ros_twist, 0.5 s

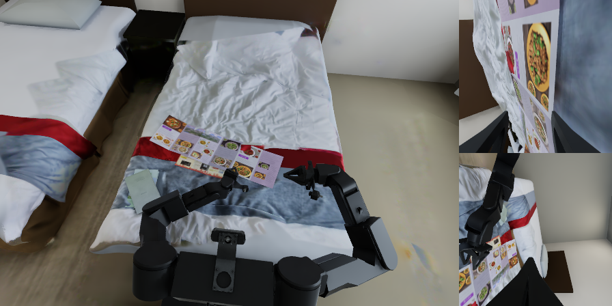R 380 -198 343, -5 99 -10, 18 11 98, 0. L 544 7 46, 85 -23 -47, -42 21 -88, 43. Camera -101 -2 1152, 57 3 -82, 9 -100 3

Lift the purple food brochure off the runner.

right_twist: {linear: {x: 0.000, y: 0.000, z: 0.000}, angular: {x: 0.00, y: 0.00, z: 0.00}}
right_gripper: {position: 0.000}
left_twist: {linear: {x: 0.010, y: -0.007, z: -0.028}, angular: {x: -0.07, y: 0.04, z: 0.01}}
left_gripper: {position: 0.044}
